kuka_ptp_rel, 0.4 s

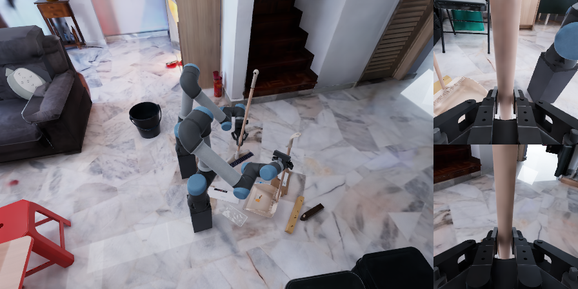R joints -224 -95 129 -147 -30 -67, 549 -298 618, 75 48 -45, 57 -82 7, 17. L joints -199 -79 129 -140 -152 83, 381 28 486, -29 -84 -47, -96 27 10, 18. Camera -94 -995 1653, 19 66 -73, 96 -28 0

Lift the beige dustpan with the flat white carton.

R: PTP_REL {A1 0.06, A2 0.00, A3 -0.04, A4 -0.09, A5 -0.06, A6 0.16}
R: GRIP(0.1)
L: GRIP(0.0)
